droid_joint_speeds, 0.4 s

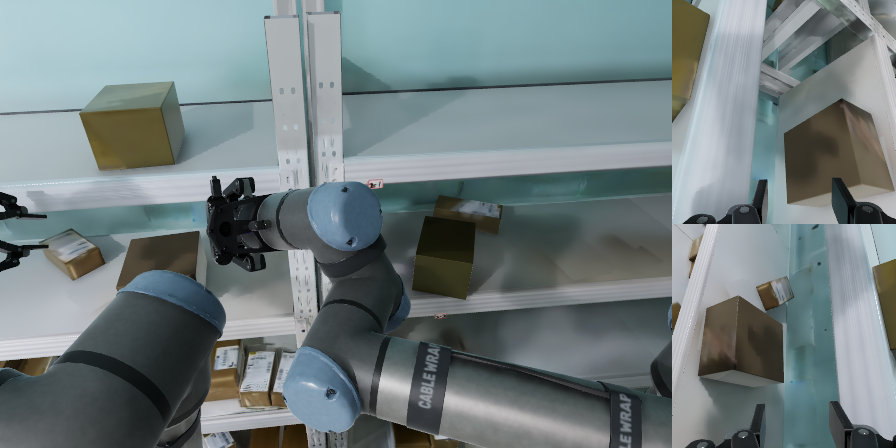R joints -17 -81 -100 -28 68 -61, 397 202 307, 59 67 -45, 51 12 85, 48. L joints -11 -81 -78 -146 37 194, 395 514 297, 71 -49 -50, -62 -11 -77, 47. Camera -181 -5 696, 83 4 -55, 3 -100 -2

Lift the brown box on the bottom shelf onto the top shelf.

[-0.06, -0.07, -0.04, 0.06, 0.08, 0.00, 0.46, -0.02, 0.03, -0.18, 0.24, -0.01, -0.10, 0.47]
